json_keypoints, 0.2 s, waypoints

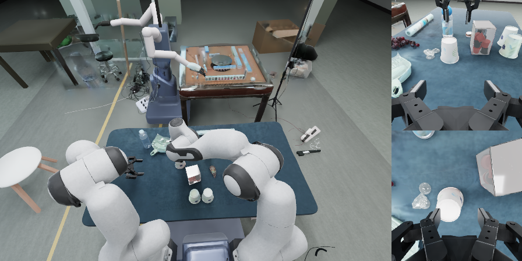R 497 133 150, 0 1 -100, -100 -8 0, 56. L 428 376 132, 26 -84 -47, -96 -29 0, 85. Camera -67 17 1117, 63 2 -78, 1 -100 -2
{"right": {"points": [497.2, 132.1, 270.5, 534.9, 135.8, 150.4, 458.8, 129.8, 150.6]}, "left": {"points": [397.7, 477.3, 188.0, 378.3, 360.7, 131.6, 478.5, 391.2, 131.5]}}

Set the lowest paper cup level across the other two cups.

{"right": {"points": [511.3, 145.0, 252.9, 548.9, 148.2, 132.9, 473.3, 142.1, 133.0]}, "left": {"points": [398.2, 477.0, 187.7, 378.2, 360.0, 132.4, 478.6, 390.1, 131.8]}}
